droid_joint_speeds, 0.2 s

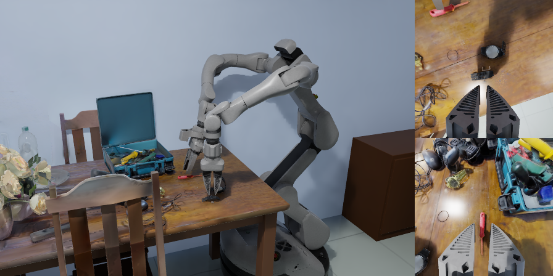R joints 47 -8 -124 -82 165 -7 -54, 576 33 51, 34 -1 -94, -1 -100 0, 43. L joints -57 46 138 -79 -22 0 -59, 546 321 63, 0 -1 -100, -93 36 0, 18. Camera 1073 1679 850, -33 -88 -34, -94 35 0

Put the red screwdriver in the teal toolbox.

[-0.13, 0.07, -0.04, 0.10, -0.04, 0.07, 0.05, 0.63, 0.00, 0.00, 0.00, 0.00, 0.00, 0.00, 0.00, 0.84]
